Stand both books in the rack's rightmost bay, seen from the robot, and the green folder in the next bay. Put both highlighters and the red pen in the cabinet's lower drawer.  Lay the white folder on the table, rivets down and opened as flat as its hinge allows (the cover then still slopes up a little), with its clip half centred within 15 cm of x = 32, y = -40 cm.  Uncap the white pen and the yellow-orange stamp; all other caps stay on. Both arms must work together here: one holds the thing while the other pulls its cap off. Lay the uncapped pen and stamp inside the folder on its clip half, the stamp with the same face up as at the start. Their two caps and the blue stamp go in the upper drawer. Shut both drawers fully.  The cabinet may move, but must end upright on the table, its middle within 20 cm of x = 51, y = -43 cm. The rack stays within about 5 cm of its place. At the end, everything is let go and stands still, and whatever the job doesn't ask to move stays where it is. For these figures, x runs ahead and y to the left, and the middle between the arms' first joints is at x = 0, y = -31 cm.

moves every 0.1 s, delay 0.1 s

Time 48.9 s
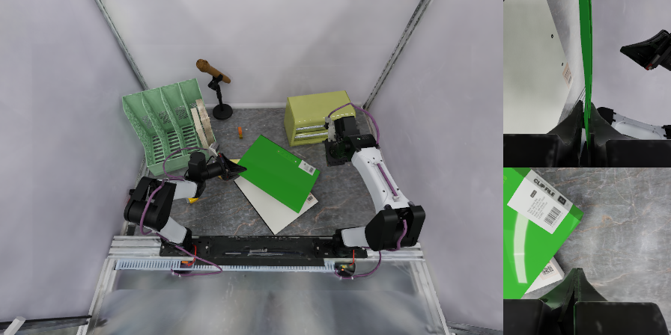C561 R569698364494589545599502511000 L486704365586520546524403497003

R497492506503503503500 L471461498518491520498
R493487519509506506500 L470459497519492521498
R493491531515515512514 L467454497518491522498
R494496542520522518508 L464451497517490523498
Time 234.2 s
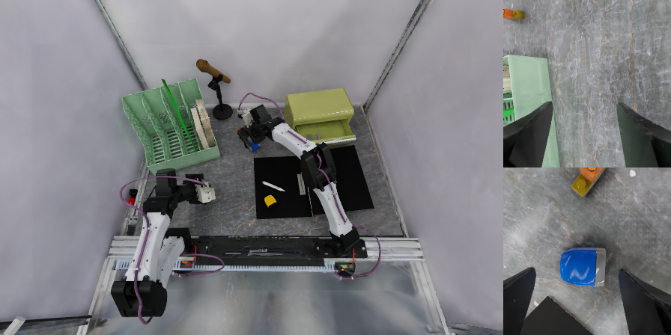C561 R491724413453576545572503570083 L447707348564557551511559420061

R501502500
R501502500
hold
R501502500
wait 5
R499510503501502501500
R498517506502503502500
R498517507502504502500
R499514506502503502500
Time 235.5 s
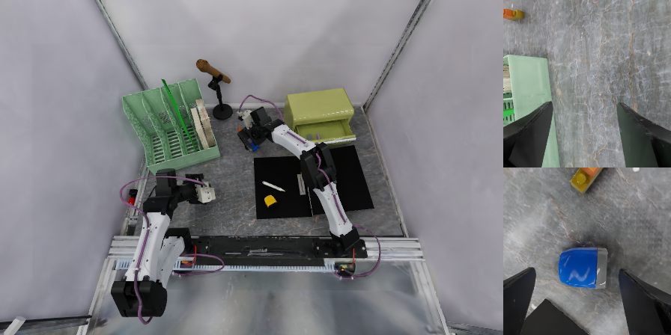C561 R492728413454577545572503570083 L447707348564557551511559420061

R499511506501503502500
R500515502500503501500
R500514501499503500500
R500514500499503500500
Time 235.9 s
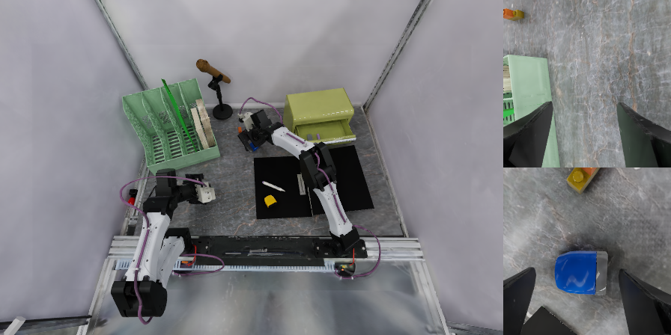C561 R492731413454576546572502569083 L447707348564557551511559420061

R501514501498503500500
R502516500498503500500
R502516500498502500500
R501515499498502500500
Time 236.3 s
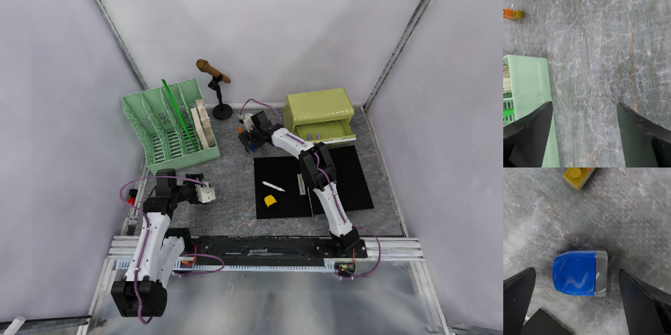C561 R492733413454576546573502568083 L447707348564557551511559420061

R500512500
R499510501
R500509501
R500510501
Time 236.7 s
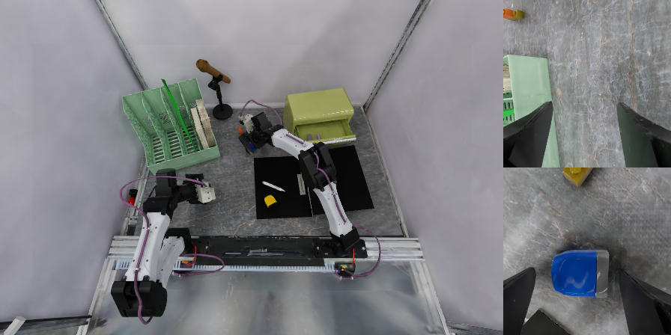C561 R492734413454576546573502568083 L447707348564557551511559420061

R500510500
R500510500
R500509500
R501507499
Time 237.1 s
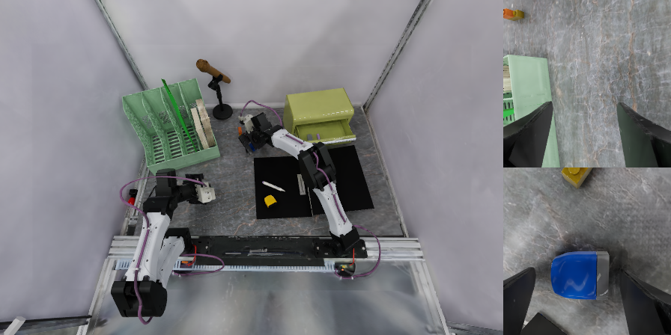C561 R492735413454576547574503567083 L447707348564557551511559420061

R500503499
R501503499
R501503499
R501503499
R501503499
R500503498
R500503499
R501503499
R501503499
R501503499
R500503498
R500503499499500499460
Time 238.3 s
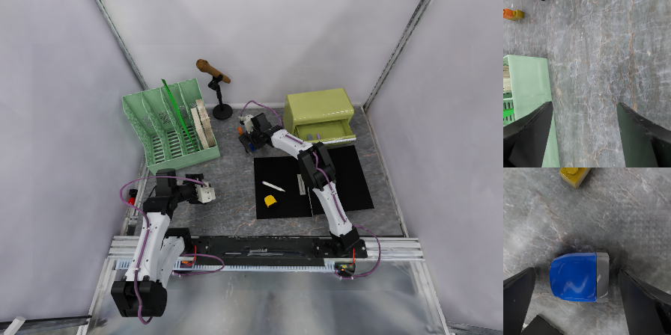C561 R492735413455576547574503567083 L447707348564557551511559420061

R501503499499500499460
R500502498499500500460
R500502496498499500460
R500502496498499500460
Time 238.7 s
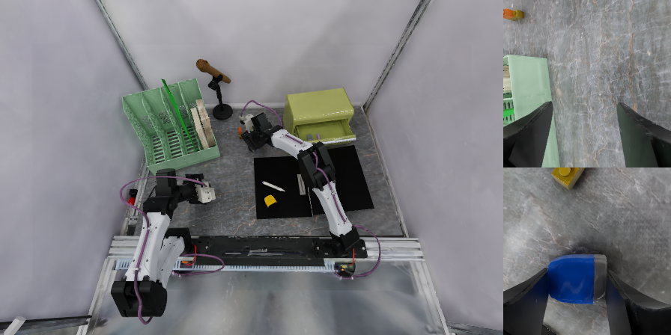C561 R493735414456576548575502566052 L447707348564557551511559420061

R500502496498499500460
R500502496
R500502496
R500502496
R500502496
R500502496
R500502496
R500502496
R500502496
R500502497
R504488490495499497490
R509474483492499495490
R518456478492499493490
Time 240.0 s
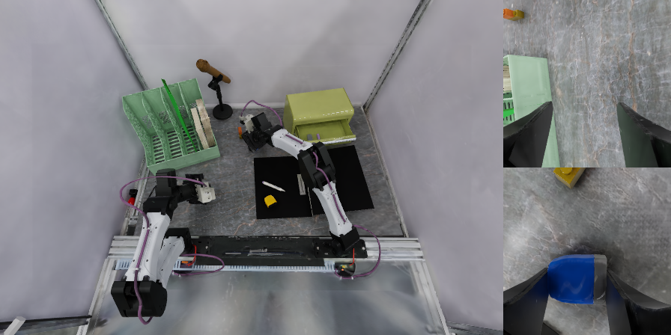C561 R493735413456578545574503567052 L447707348564557551511559420061

R525439480495499493490
R537426479498499494490
R546413477501499495490
R553402478504500498490
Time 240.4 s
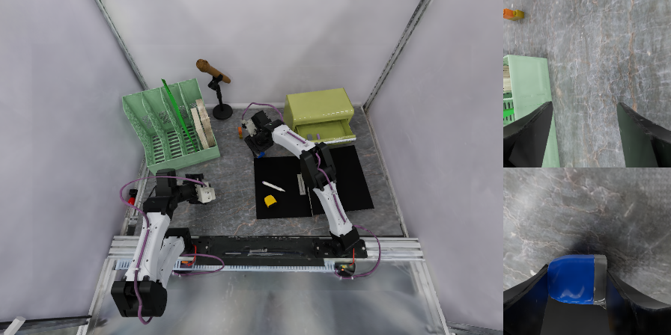C561 R501732401465589528574508567052 L447707348564557551511559420061

R558403479506501499490
R560412482507503501490
R560423484508505502490
R564431493512510503490
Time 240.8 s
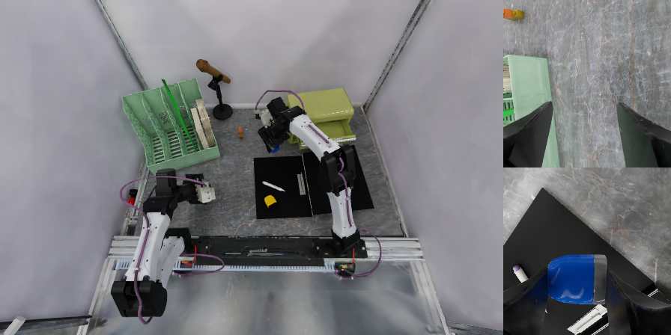C561 R517710394467591526576509564052 L447707348564557551511559420061

R568433503517514504490
R574442513521519504490
R577449521523522503490
R576460532524524502490
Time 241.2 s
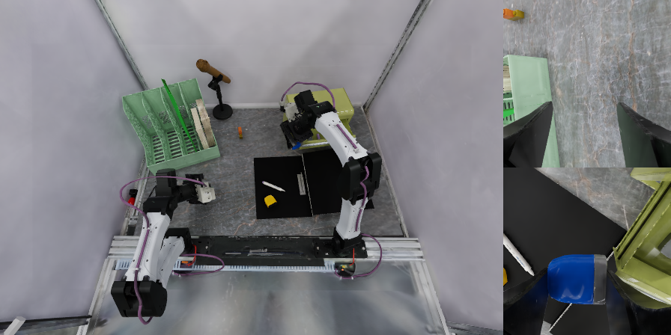C561 R540699390470590533585510551052 L447707348564557551511559420061

R573465543524525501490
R573472549523525500490
R575477549521524499490
R577488545517522497490
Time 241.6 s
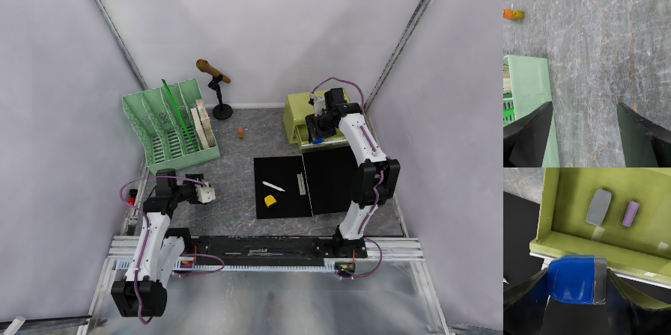C561 R562697396478586546595509530052 L447707348564557551511559420061

R577499542512519496490
R554497538512513495490
R532486535515507495490
R515491532514503494490
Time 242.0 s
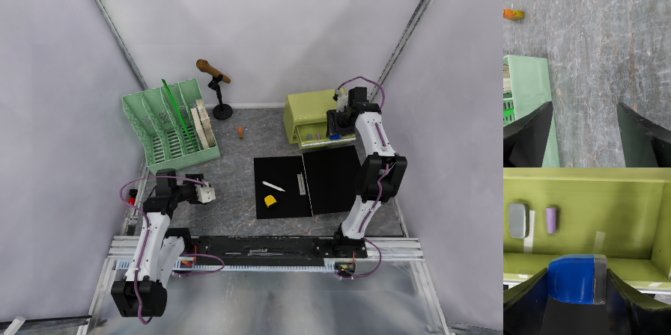C561 R582701404486585551599509512052 L447707348564557551511559420061

R509502530512502494490
R509513532511503494490
R508523531509503494490
R506532526506502494490
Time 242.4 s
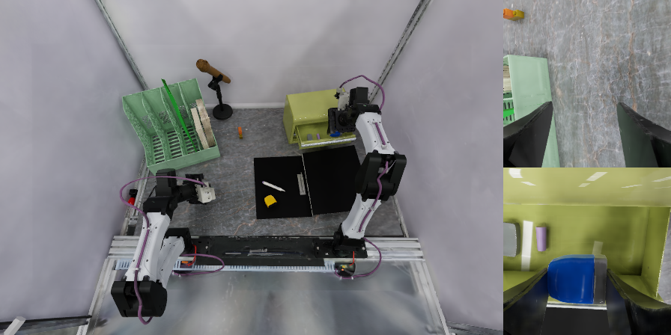C561 R583705408486583554599509512052 L447707348564557551511559420061

R505524527508502494490
R505508519508502494490
R507500514506503495490
R507496510505503495490
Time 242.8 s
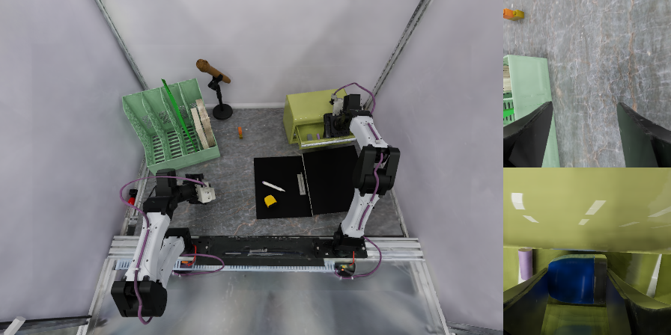C561 R582714412486583554599508513052 L447707348564557551511559420061

R507497510505503495490
R507496510505503495490
R507496510505503495490
R507496510505503495490
R506496508505502496490
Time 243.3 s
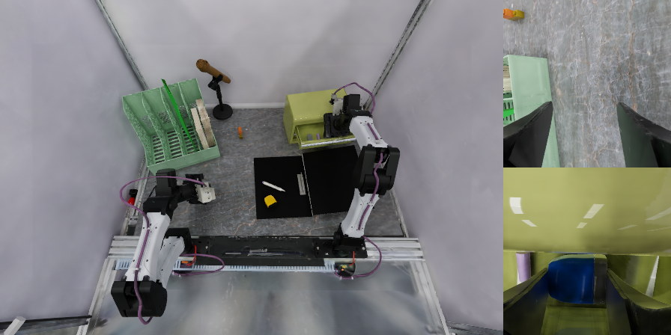C561 R583715413488582555599506512052 L447707348564557551511559420061

R504496506504501498490
R502496504
R500496501
R500496500
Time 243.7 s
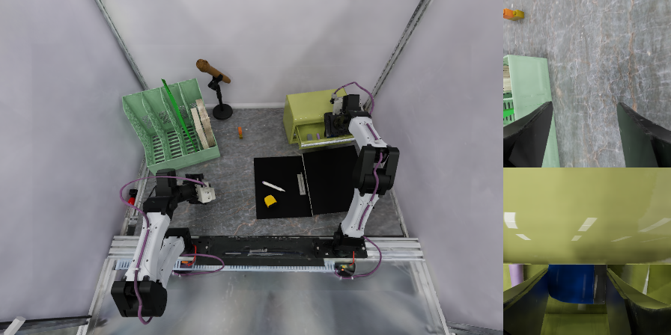C561 R584715414491581558599503510052 L447707348564557551511559420061

R500496500
R500496500
R500496500
R500497500
R500497500
R500497500
R500497500
R500497500
R500497500
R500497500501500500515
R500497500500500500515
R500497500500500500515
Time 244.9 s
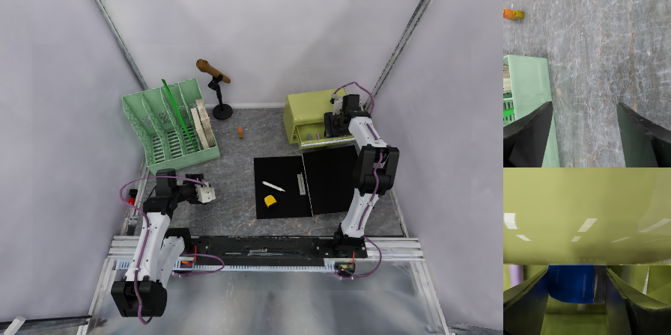C561 R584715415491581558599503510058 L447707348564557551511559420061

R500497500
R499500495498500500500
R499503489495500500500
R499484488498500501500
R500464486500500501500
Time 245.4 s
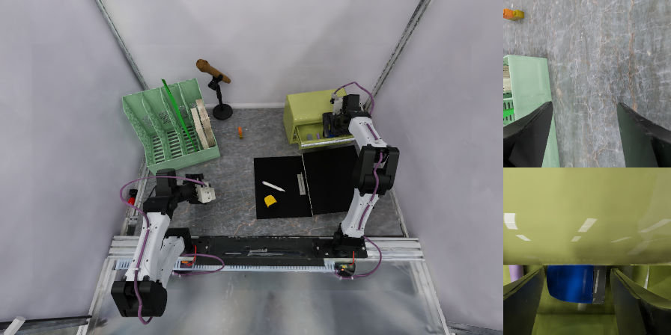C561 R584715414491581558599503510066 L447707348564557551511559420061

R499439491510500504496
R498415502522501506500
R493414498531500512483
R490426491534499517486
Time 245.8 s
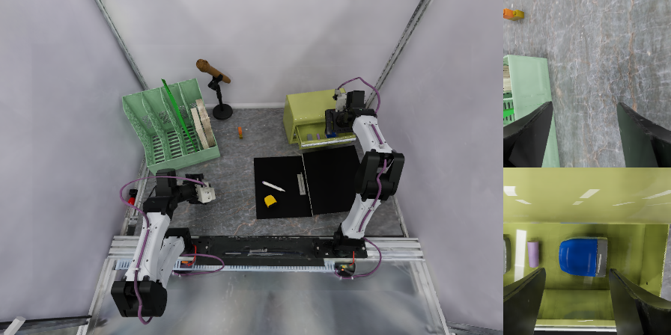C561 R583702411489577563599505511061 L447707348564557551511559420061

R494453472531499520474
R498469464529498522483
R501481461529499515474
R501485461530500509485
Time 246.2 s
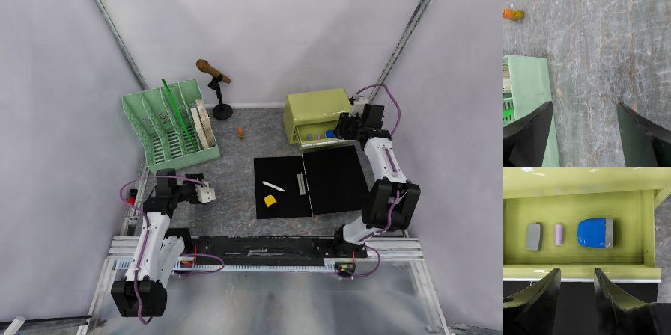C561 R584692398481557580598519510031 L447707348564557551511559420061

R494492474531500500482
R489498485530500494492
R488500500529501492491
R488501508527501491500
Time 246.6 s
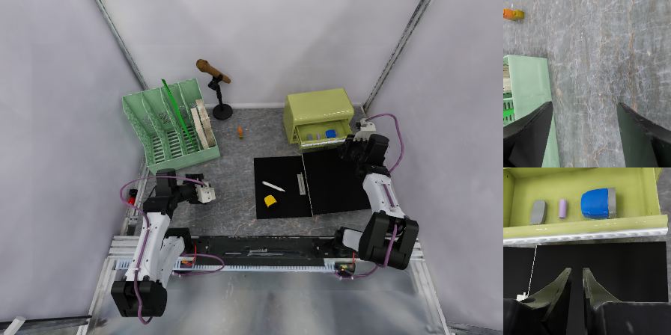C561 R583697384482539590597519512012 L447707348564557551511559420061

R491497513525502491500
R494493515525504491500
R495494516522504492500
R495500516519503493500
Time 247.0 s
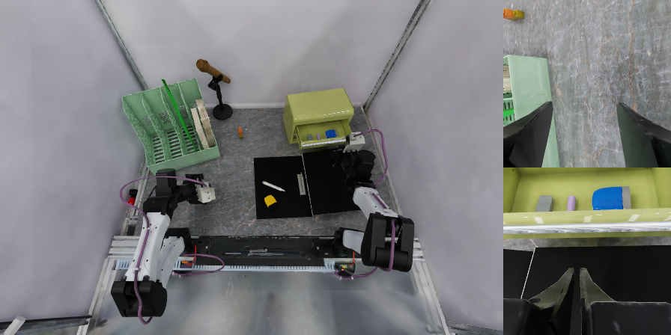C561 R578704384483525595598511515007 L447707348564557551511559420061

R497510516512502495493
R498520516507502496493
R500509514506502497500
R502496512508503497500
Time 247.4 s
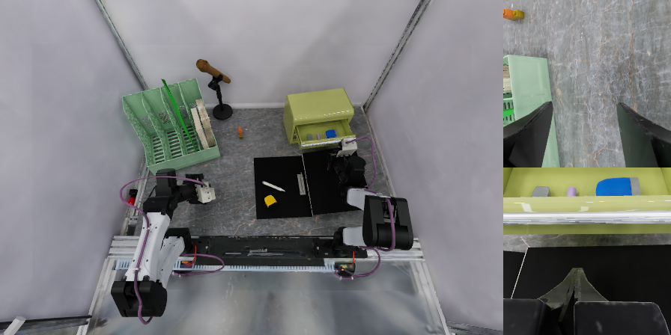C561 R576713386485523596599508514000 L447707348564557551511559420061

R500484526510502497500
R497485540509501498500
R493490554507500498500
R492488560508500499500
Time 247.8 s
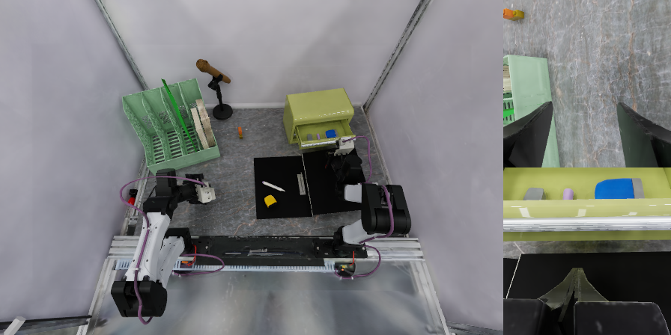C561 R576715392486521597599507513000 L447707348564557551511559420061

R492484561509500499500
R492483560509501499500
R492480561510501499500
R492477562511501499500
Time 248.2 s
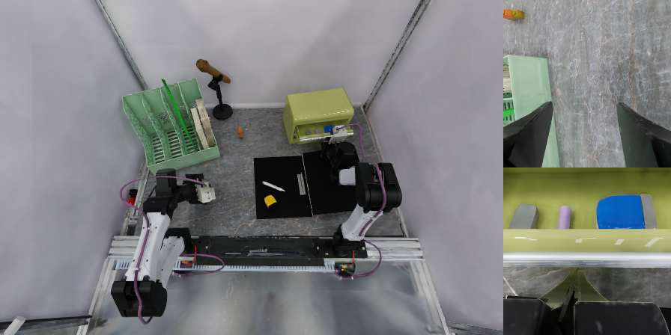C561 R574717408485521597599506514000 L447707348564557551511559420061

R493477551510501500500
R495478541509501500500
R496478532509501500500
R496478530509501500500
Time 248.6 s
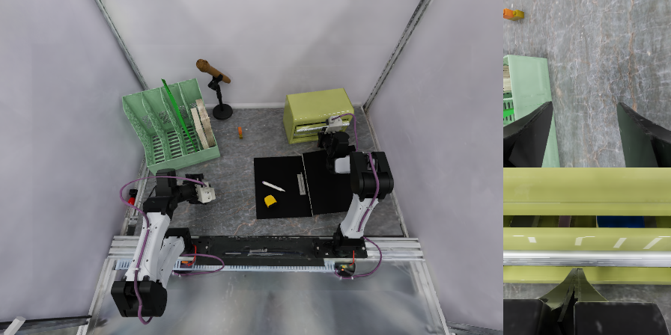C561 R572717420485520597599506514000 L447707348564557551511559420061

R497478525509501500500
R497479520508501500500
R497476517509501500500
R497474516511501500500
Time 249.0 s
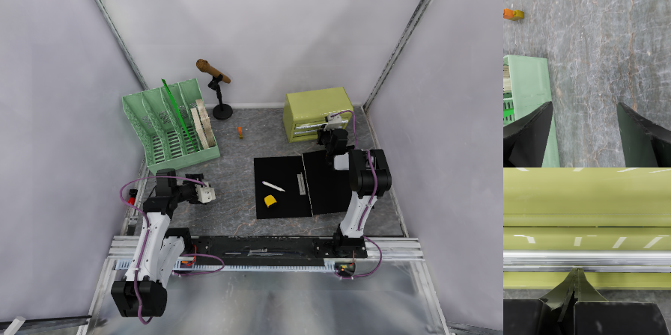C561 R572717423485519597599505514000 L447707348564557551511559420061

R498479503509500500500
R500485489507500500500
R502483469504500500516
R504479452502500500516
R508452449507501500540
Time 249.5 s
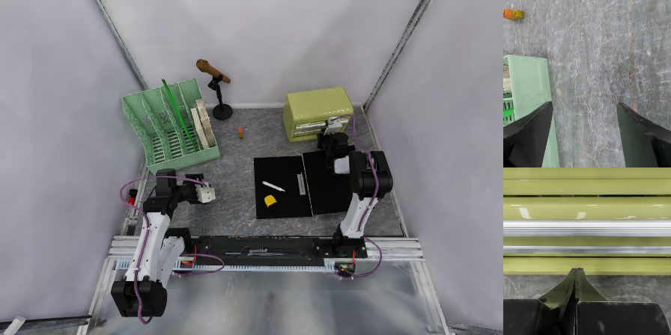C561 R572719416485521597599506514008 L447707348564557551511559420061

R509434452511501500535
R508449470509501500527
R504474485505500500507
R500501497
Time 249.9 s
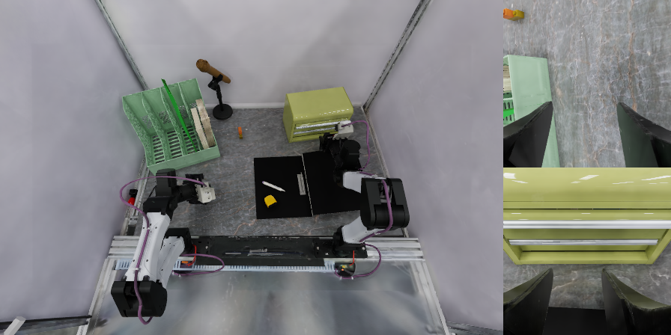C561 R574699403487509599599503513049 L447707348564557551511559420061

R499516499495499500500
R499513500496499500500
R499510501
R499508501
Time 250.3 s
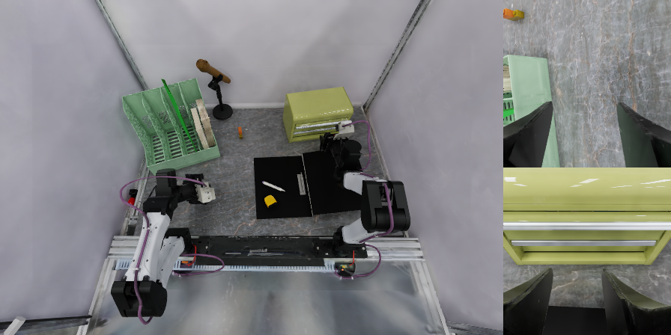C561 R574700402486511598599504513049 L447707348564557551511559420061

R500504501
hold
R500498500
R501498500
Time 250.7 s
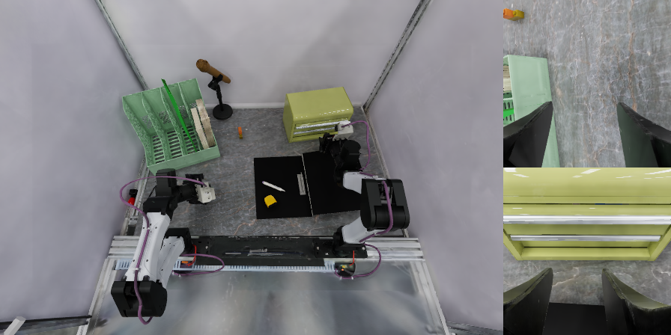C561 R574702402486513598599504514049 L447707348564557551511559420061

R501498500
R500498500
R500498500
R500498500
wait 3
R499499511505500500485
R499499522510500501485
R498506531510500501472
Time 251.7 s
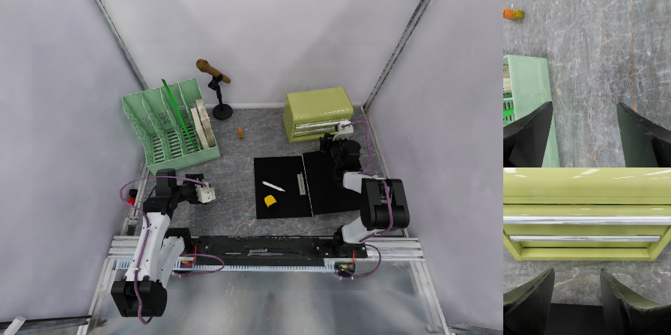C561 R574703403486512598599504514040 L447707348564557551511559420061

R498508535511500501482
R497502537511500501476
R497499536511501501488
R497494527510501501493
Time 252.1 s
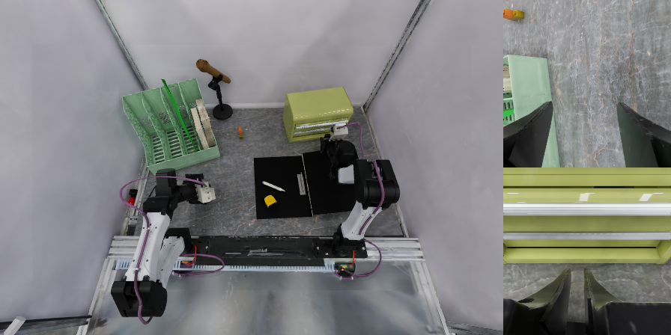C561 R574714411486512598599504514008 L447707348564557551511559420061

R496490524508500501496
R495487524507500501500
R494484527507500501500
R493487526506500501500
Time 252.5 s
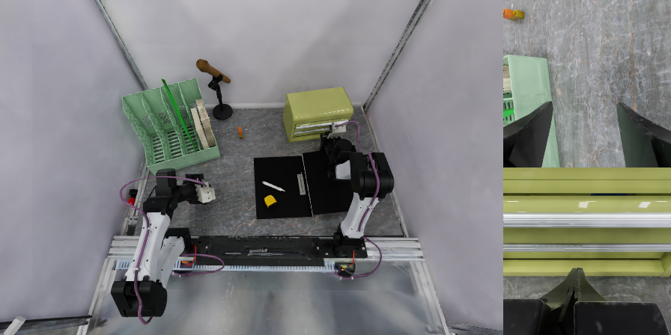C561 R574716417486508599599504514000 L447707348564557551511559420061

R493491523504500501500
R494492521503501501500
R495492518
R495494516
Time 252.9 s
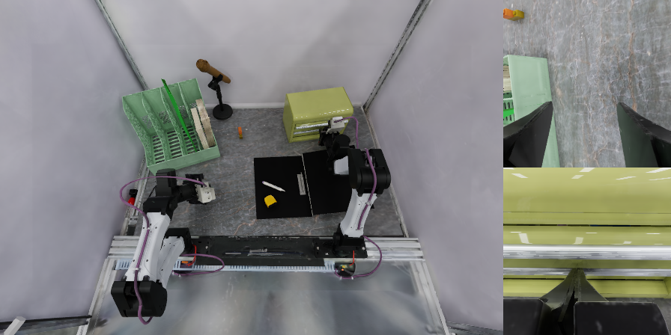C561 R573714423485505599599504515000 L447707348564557551511559420061

R495495515
R495494516502501501500
R495493516
R495493514
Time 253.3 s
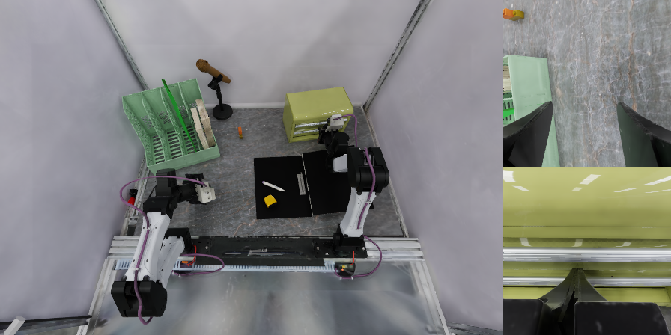C561 R573714425485505599599504514000 L447707348564557551511559420061

R495493511
R496494509
R496494508
R496494508
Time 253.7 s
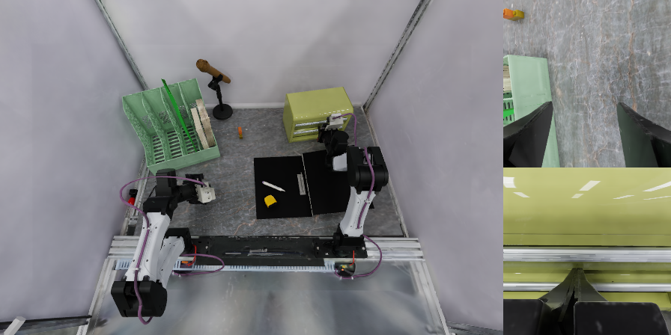C561 R573714427485505599599504514000 L447707348564557551511559420061

R496494506
R497494504
R497494503
R498495503
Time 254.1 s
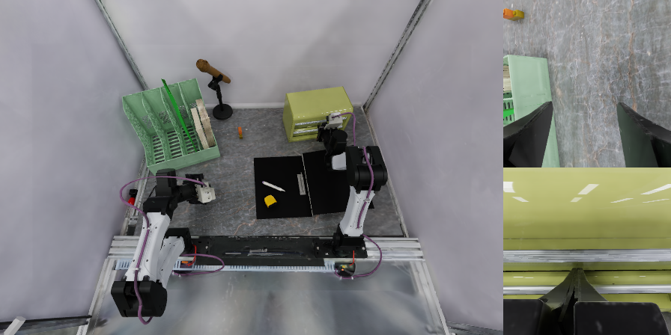C561 R573714428487505599599504513000 L447707348564557551511559420061

R498495502
R498495501
R499495500
R499496500
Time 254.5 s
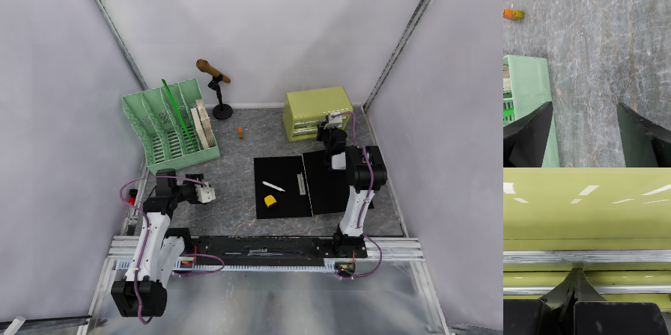C561 R572713428487505599599505513000 L447707348564557551511559420061

R499496500
R499496500
R499496500
R499496500
R499496500
R500496500
R499496500
R499496500
R499496500
R500497500
R500497500
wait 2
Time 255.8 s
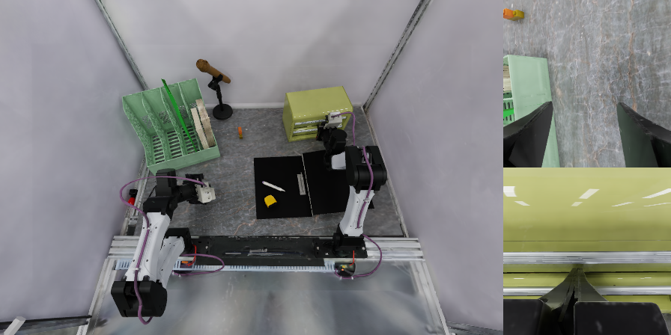C561 R572713428487504599599505513000 L447707348564557551511559420061

hold
R501497493502499499500
R502495486
R504501474500499499500
R506512463495500499500
R509517453489500499514
R511519450486501499512
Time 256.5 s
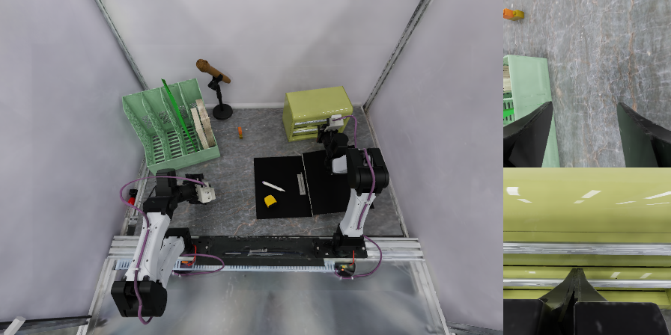C561 R571710423485500599599504515000 L447707348564557551511559420061

R511517461487501499511
R511513465485501499520
R513514466482502499520
R513508464482502498532
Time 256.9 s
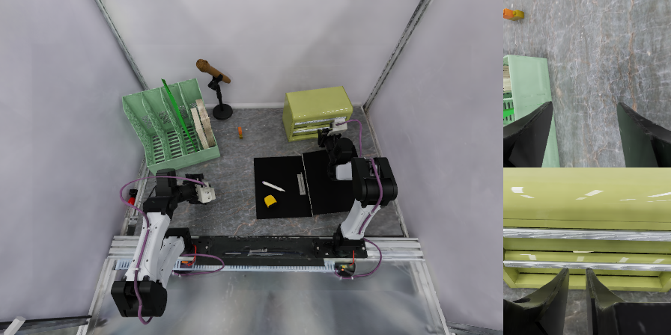C561 R571704414483501599599504517024 L447707348564557551511559420061

R513498464486502498519
R512510473487502498513
R511530480485502498500
R509548486482502499500
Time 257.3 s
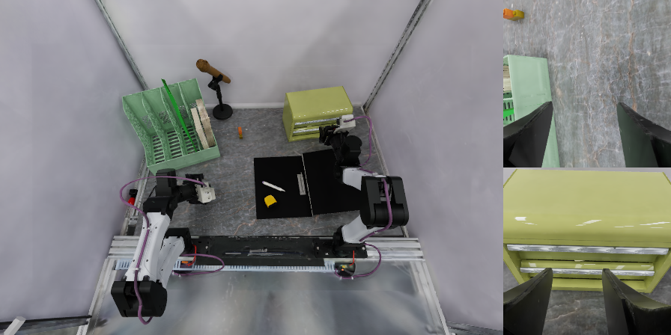C561 R572690407484497599599503516049 L447707348564557551511559420061

R509552488481502499500
R509548489483502499500
R509545489484502499500
R508539491486502499500
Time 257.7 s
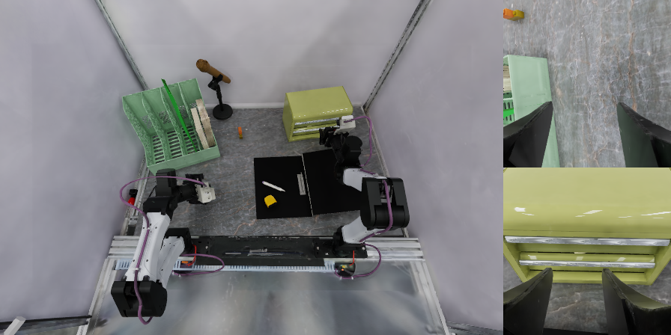C561 R573694406484503599599504516049 L447707348564557551511559420061

R504529493490501499500
R502518497494501499500
R501509498497500499500
R501502500
